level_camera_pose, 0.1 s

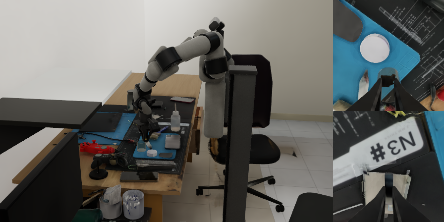R -119 785 2120, 1 100 -1, -83 1 56, 9. L -98 748 1668, -2 100 -1, -87 -3 -49, 16. Camera 824, 0 34 94, 100 0 0
R470696780501600499417501556009 L475687667498600499413497451016

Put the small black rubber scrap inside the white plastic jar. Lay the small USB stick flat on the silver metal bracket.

R477699784500600500421500561004 L471688674499600500412499452012
